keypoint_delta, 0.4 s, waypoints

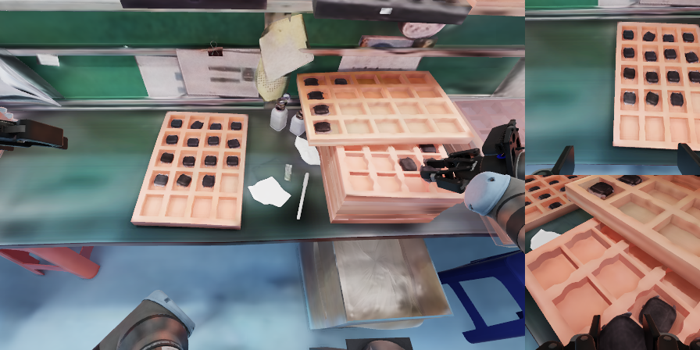R 437 534 369, -53 69 48, 67 0 74, 41. L -379 347 284, -1 87 49, 100 0 3, 88. Camera 774, 1 84 55, 100 -2 0

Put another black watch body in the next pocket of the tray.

R461481639549513537500513474
